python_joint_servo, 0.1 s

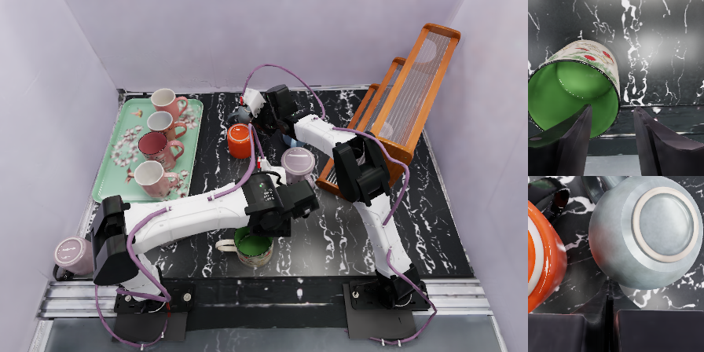R joints 30 139 111 -9 -16 -29, 543 35 55, 53 60 -59, 84 -48 26, 0. L joints -70 97 85 -68 -22 -67, 140 4 147, 41 -3 -91, -3 -100 2, 39. Camera -126 17 852, 51 0 -86, -1 -100 -1
right.servo_j([0.519, 2.429, 1.937, -0.163, -0.273, -0.508])
right.gripper.move(0.000)
left.servo_j([-1.222, 1.691, 1.483, -1.191, -0.389, -1.162])
left.gripper.move(0.039)

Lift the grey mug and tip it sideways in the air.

right.servo_j([0.499, 2.509, 2.065, -0.210, -0.284, -0.547])
left.servo_j([-0.938, 1.722, 1.769, -1.337, -0.058, -0.734])
left.gripper.move(0.040)
